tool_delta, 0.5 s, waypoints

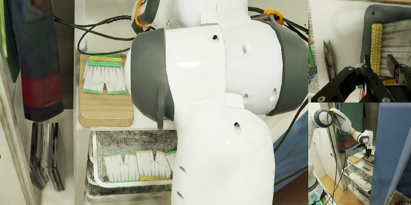R 201 790 670, 0 100 -1, -18 1 98, 33. Camera 885, 17 81 57, 98 -20 0

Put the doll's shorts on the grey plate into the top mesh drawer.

R501497497499500500499
